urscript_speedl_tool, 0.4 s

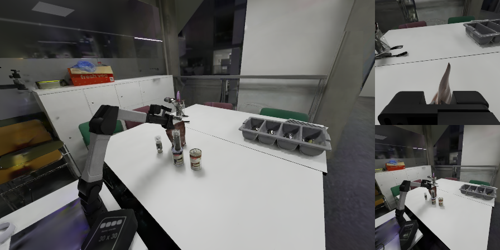R -137 418 879, 64 44 63, 68 6 -73, 12. Camera 586, -3 41 91, 100 6 0

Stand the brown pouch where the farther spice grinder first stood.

speedl(in_tool([0.000, 0.001, 0.001, 0.00, 0.00, 0.00]), a=5)
rq_move(255)
